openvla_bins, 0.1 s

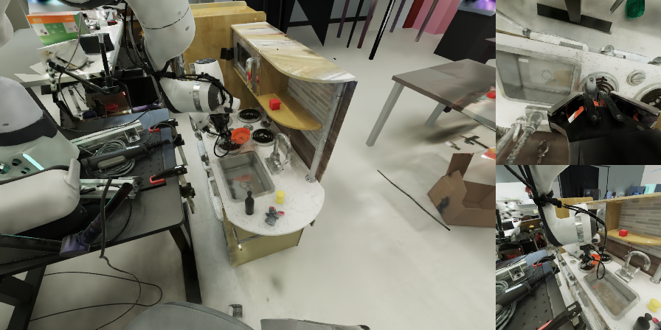R -99 -103 943, 10 66 75, -50 -62 61, 19. Camera 662, 0 -70 -71

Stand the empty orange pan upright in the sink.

134 136 121 128 118 118 0
